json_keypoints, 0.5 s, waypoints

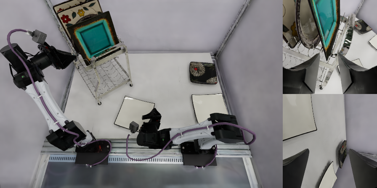R 153 -34 147, 90 28 -35, 40 -15 90, 79. L 317 346 452, 77 -63 -11, -60 -77 20, 38. Camera -171 15 969, 49 1 -87, 2 -100 -1
{"right": {"points": [45.4, -66.7, 188.4, 133.0, -26.0, 101.7, 172.7, -41.3, 191.5]}, "left": {"points": [224.8, 421.7, 465.1, 299.6, 323.7, 457.8, 334.5, 368.3, 446.3]}}

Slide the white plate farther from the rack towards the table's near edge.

{"right": {"points": [157.6, -135.0, 220.2, 219.1, -102.5, 110.5, 275.5, -158.0, 170.8]}, "left": {"points": [224.8, 421.6, 465.2, 299.6, 323.7, 457.9, 334.5, 368.2, 446.4]}}
